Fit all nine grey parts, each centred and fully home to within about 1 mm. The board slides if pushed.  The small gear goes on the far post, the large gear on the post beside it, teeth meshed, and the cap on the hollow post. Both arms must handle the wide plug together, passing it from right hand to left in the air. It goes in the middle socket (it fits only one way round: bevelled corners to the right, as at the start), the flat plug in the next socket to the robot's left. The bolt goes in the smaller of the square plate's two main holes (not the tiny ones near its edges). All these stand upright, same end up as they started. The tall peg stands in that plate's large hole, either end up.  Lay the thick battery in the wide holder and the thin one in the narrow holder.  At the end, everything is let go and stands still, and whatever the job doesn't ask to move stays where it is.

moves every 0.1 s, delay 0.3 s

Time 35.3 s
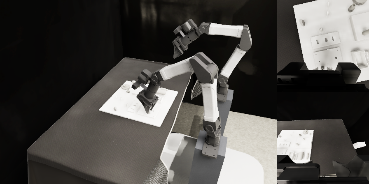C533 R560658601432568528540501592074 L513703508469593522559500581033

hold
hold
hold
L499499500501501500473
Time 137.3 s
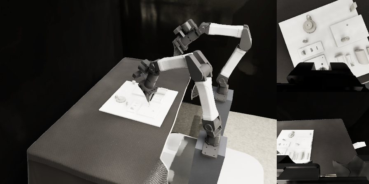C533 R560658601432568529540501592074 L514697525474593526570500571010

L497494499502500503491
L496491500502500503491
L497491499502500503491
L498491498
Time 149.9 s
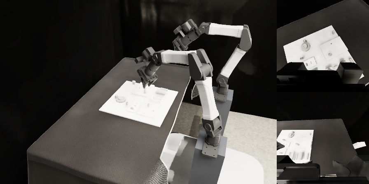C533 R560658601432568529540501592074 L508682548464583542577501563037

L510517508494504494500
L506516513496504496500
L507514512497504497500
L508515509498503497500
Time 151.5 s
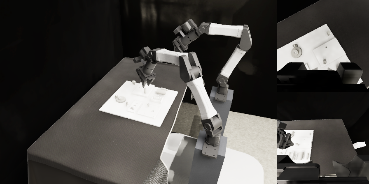C533 R560658601432568529540501592074 L510690557472588538581500559037

hold
L499498500
L499498499
hold
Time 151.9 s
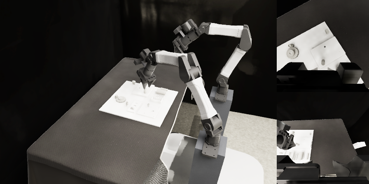C533 R560658601432568529540501592074 L510692558473589538581500558037

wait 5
L499505503
L497509505
L496513507
L496514507
L496514507
L496510507
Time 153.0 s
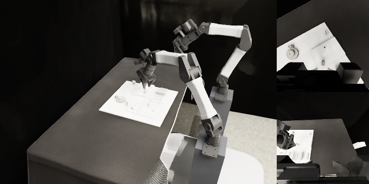C533 R560658601432568529540501592074 L510693559473588538582500558037

L495508508
L495508508
L495509508
L495507508
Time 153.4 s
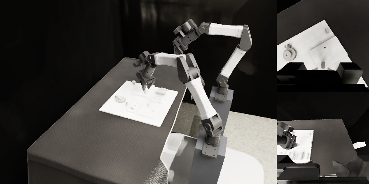C533 R560658601432568529540501592074 L510697559474589537582500558037

L496504507
L496502506
L497500506
L497500506
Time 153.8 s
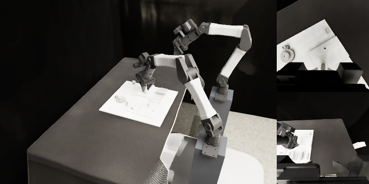C533 R560658601432568529540501592074 L509699560474589537582500558037

L497500505
L498499503
L499499502
hold
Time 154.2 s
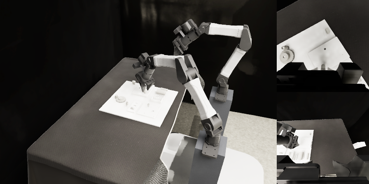C533 R560658601432568529540501592074 L508700561474589538582500558037

hold
hold
hold
L501500500500500500470
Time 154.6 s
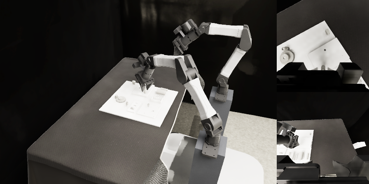C533 R560658601432568529540501592074 L508699561473588538582500558037

L501500500500500500470
L500500500500500500482
L500500499499500500493
L500500499499500500493
L500500499500500500493
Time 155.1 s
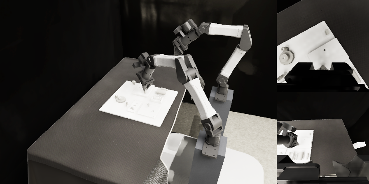C533 R560658601432568529540501592074 L508699562473588539582499558014

hold
hold
hold
hold
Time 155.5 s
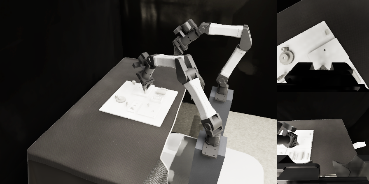C533 R560658601432568529540501592074 L508699562473588538582499558014

L500493499
L500486499
L500479500
L500473500
L500473500501500501490
L501476498
L504480493
L505477490499500499490
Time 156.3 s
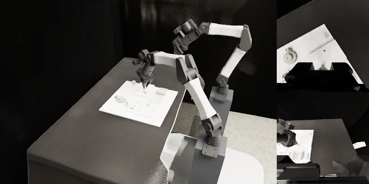C533 R560658601432568529540501592074 L507693563472587540582500558014

L505477487
L505478483
L507475473498497498490
L509472464497495497490
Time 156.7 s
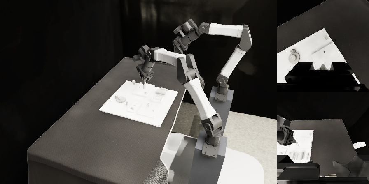C533 R560658601432568529540501592074 L507688563472587540582500558014

L510475452496493496490
L509480446495492495490
L510486443495491495490
L507489458496493496490
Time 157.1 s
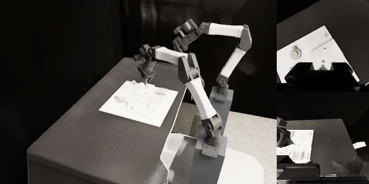C533 R560658601432568529540501592074 L510685556473589537581499559014

L508491459496494496490
L508490459497494497490
L511491450496493496490
L508488458497493497490
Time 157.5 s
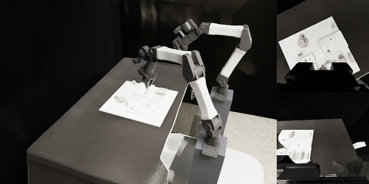C533 R560658601432568529540501592074 L512683543475592531577499564014

L507489459497492497490
L508492458496492496490
L511496457495492495490
L509501460496493496490
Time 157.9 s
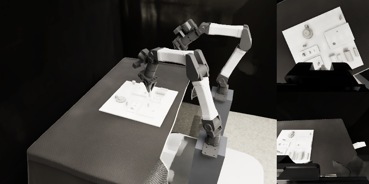C533 R560658601432568529540501592074 L514683531478594525573499569014

L508505466497495498490
L507511475499497500490
L502511485
L498509492502499503490
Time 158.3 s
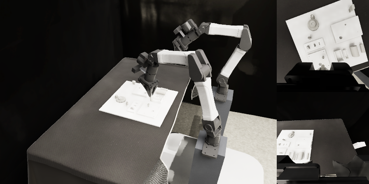C533 R560658601432568529540501592074 L517686519482597518567498574014

L495502496503500504490
L494499498503500505490
L494498498503500504490
L496499497502500504490
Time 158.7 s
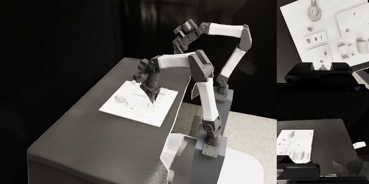C533 R560658601432568529540501592074 L519692515484597516566498575014

L496500497502500503490
L497501496502500503490
L497501496501500503490
L497499496
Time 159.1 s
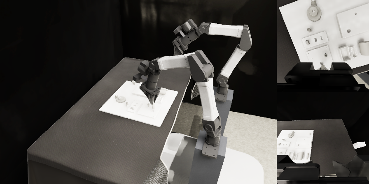C533 R560658601432568529540501592074 L518695515483597517566499575014

L497496496
L497494496
L498494496
L498494495
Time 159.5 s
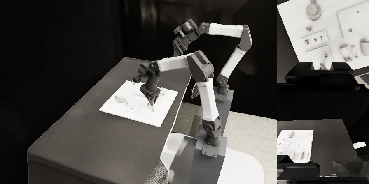C533 R560658601432568529540501592074 L518696516482597518566499575014

L498494495
L499494495
L499495496
L499496498
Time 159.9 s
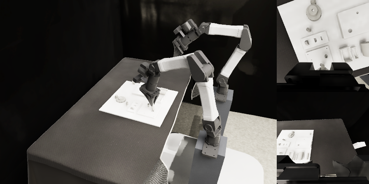C533 R560658601432568529540501592074 L518696515482597518567499575014

hold
hold
hold
L500501500
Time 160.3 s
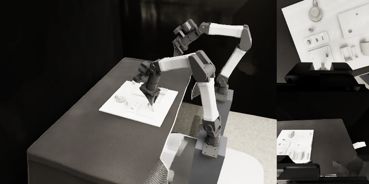C533 R560658601432568529540501592074 L518695514480596518566500575014

L499501500
L499503500
L499505500
L499506500
L500508500
L501508500
L501508500
L500508500
L500508500
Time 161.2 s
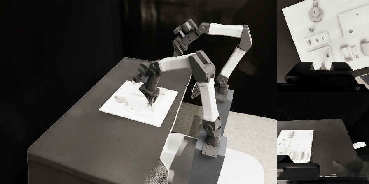C533 R560658601432568529540501592074 L517695514479596519566500575014

L500508500
L501508500
L501508500
L501508500
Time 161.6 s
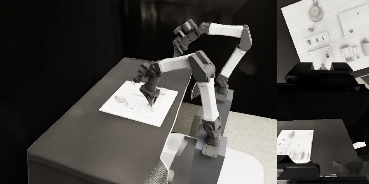C533 R560658601432568529540501592074 L517696514479596519566500575014

L501507500
L501506500
L501506500
L501506500
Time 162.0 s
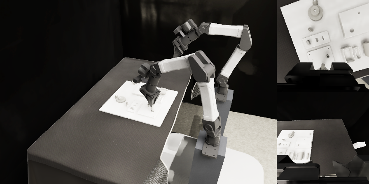C533 R560658601432568529540501592074 L517697514479596519566500575014

L501505500
L501505500
L501504500
L501504500
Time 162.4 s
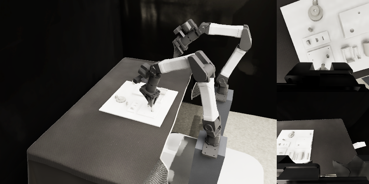C533 R560658601432568529540501592074 L517697514479596519566500575014

L501503500
L501502500
L501502500
L500500500
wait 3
L498500503
L497500506
L495500507
L495500506
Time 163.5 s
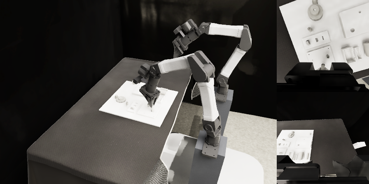C533 R560658601432568529540501592074 L517698514480596519566500575014

L496497505
L495497506
L495498505
L495498505
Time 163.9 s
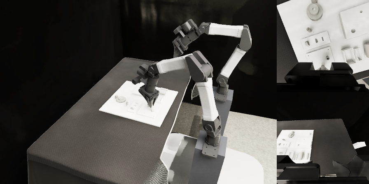C533 R560658601432568529540501592074 L517699515481597518566499575014

L495499506
L495499506
L497500504504500504490
L498501502506500506490
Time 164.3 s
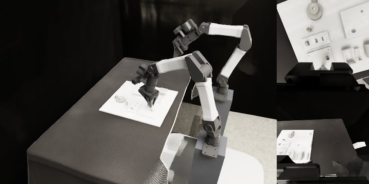C533 R560658601432568529540501592074 L517699515482597517566499575014

L501500500507500508490
L502499499508500509490
L502499498507500508490
L503499498506500508490
L503498497506500507490
L503498497506500507490
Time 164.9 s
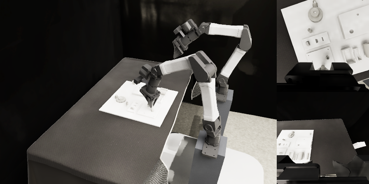C533 R560658601432568529540501592074 L517699515475594523566499575014

L502498497506500507490
L502497498504500505490
L501495498503500503490
L501495499
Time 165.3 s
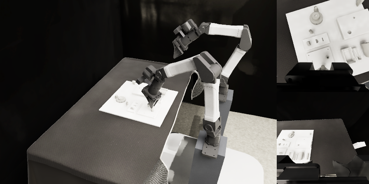C533 R560658601432568529540501592074 L518699514468591528567500575014

L501495498
L501495498
L501495498
L501495499
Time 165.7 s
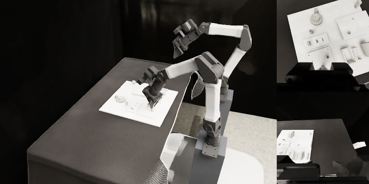C533 R560658601432568529540501592074 L518700514466589530567500575014

L501495499
L501496499
L501496499
L501498499
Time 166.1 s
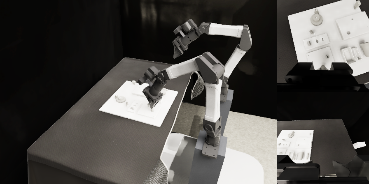C533 R560658601432568529540501592074 L518700514466589531567500575014

hold
hold
hold
L501501499
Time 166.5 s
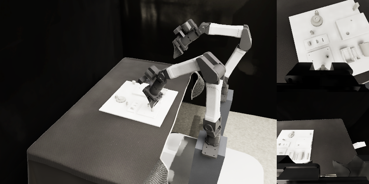C533 R560658601432568529540501592074 L518698514465588532567499575014

L501502499
L501503499
L501505499
L501506499
L501507499
L501507499
L501507499
L501507499
L501506499
L501506499
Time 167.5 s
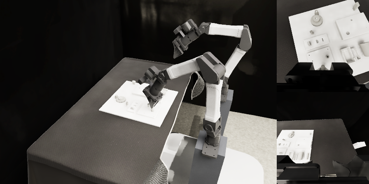C533 R560658601432568529540501592074 L518699514465588532567499575014

L501505499
L501505499
L501505499
L501505499
L501504499
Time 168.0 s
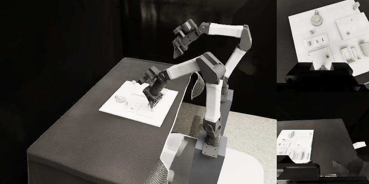C533 R560658601432568529540501592074 L518699514465588532567499575014

L501504499
L501504499
L501503499
L501503499
L501503499
L501503499
L501503499
L500500500500500500490
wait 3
R497505493499500498500 L500498500
R493511486498500496500 L500496500
R488519476497500493500 L500496500500500500514
R486526470496500490500 L500496500500500500514
R488526472496502489500 L500496500500500500513
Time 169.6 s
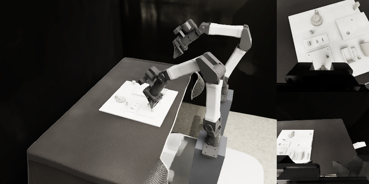C533 R560658600432568528539501592074 L518700514465588532567499575014

R489525473496503489500 L498487502
R489522473496504489500 L495478504502500502500
R487520472496504490500 L494472505503500503500
R486521470496504490500 L490464507504500504500
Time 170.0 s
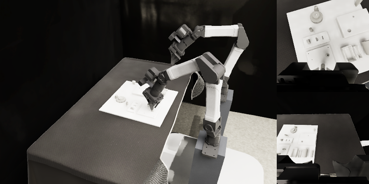C533 R555666591438575523536501593074 L519701513467589530567499575027

R486522470496504490500 L489460507504500505500
R487522470496504490500 L489458506504500505500
R486522469496504489500 L486460504504500505500
R486523469496503489500 L483462500504499504500
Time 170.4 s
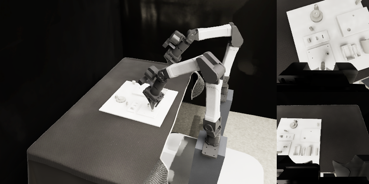C533 R551673581447583520536501593074 L520698512469591528567499575027

R486522469496503489500 L482465499504498504500
R490521473496503489500 L473469495503494501500
R493519476496503488500 L465474492501491498500
R496513483497503490500 L467480493500491498500
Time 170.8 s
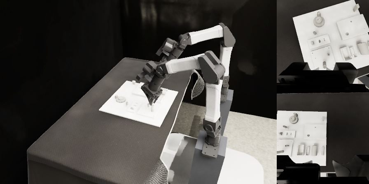C533 R546681570457589516537501593074 L517691511468591528565500576027

R497513485498502493475 L467485490500491496500
R498514485498501496475 L470488488499491495500
R498514486498501498487 L470487490500491496500
R498516489499501499509 L469487490500491497500
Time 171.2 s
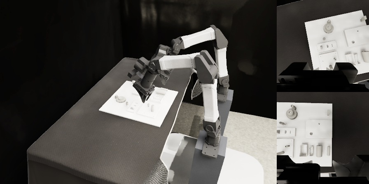C533 R542687563467593515538499592063 L505685507467592523558500582027

R497518492 L475487492501492497500
R497520494 L478487495501493498500
R498520495 L482489496501494499500
R498516496 L485490497501495499500
